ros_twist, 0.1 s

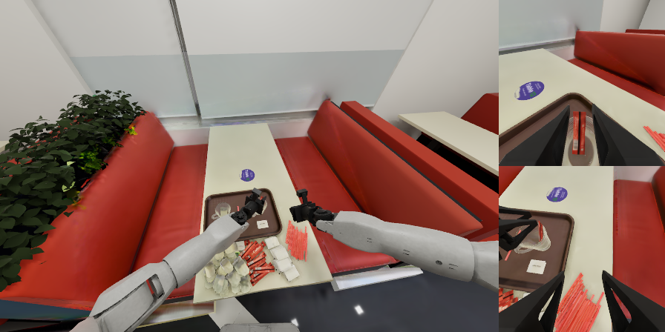R 576 -177 147, 67 19 -71, 27 -96 0, 59. L 667 -14 120, 79 -56 -25, -58 -81 0, 35. Base. Camera 159 61 847, 72 -1 -70, -1 -100 0

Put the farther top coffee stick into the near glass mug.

right_twist: {linear: {x: 0.000, y: 0.000, z: 0.000}, angular: {x: 0.00, y: 0.00, z: 0.00}}
right_gripper: {position: 0.060}
left_twist: {linear: {x: -0.039, y: 0.015, z: 0.106}, angular: {x: -0.01, y: 0.02, z: -0.04}}
left_gripper: {position: 0.045}
cmd_vel: {linear: {x: 0.000, y: 0.000}, angular: {z: 0.00}}
